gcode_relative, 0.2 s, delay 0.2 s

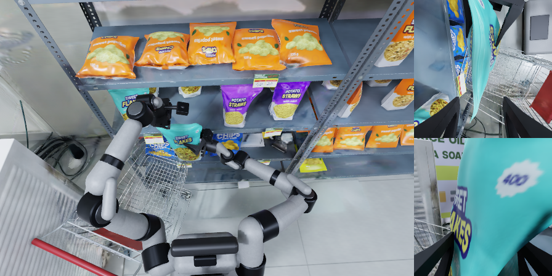R 473 51 191, 36 93 5, 93 -37 6, 59. L 462 118 339, 11 -21 -97, -99 8 -13, 44. Camera -93 -9 1124, 52 -2 -86, -6 -100 -1

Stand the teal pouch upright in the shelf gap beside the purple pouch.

T1 G91 G1 X46.4 Y1.6 Z-2.1 A2.7 B1.5 C-1.4 S18.3
T2 G91 G1 X-4.9 Y18.3 Z0.5 A0.0 B0.0 C0.0 S44.7
